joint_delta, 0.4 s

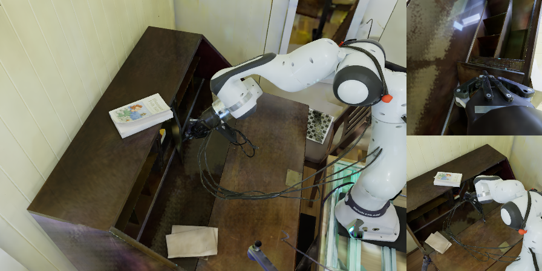R joints -23 21 13 -119 93 148 -37, 683 -53 136, 67 44 -59, 50 31 81, 0. Camera 378 709 1137, 18 -61 -77, -96 -29 0

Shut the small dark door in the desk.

R525573511586566543466500
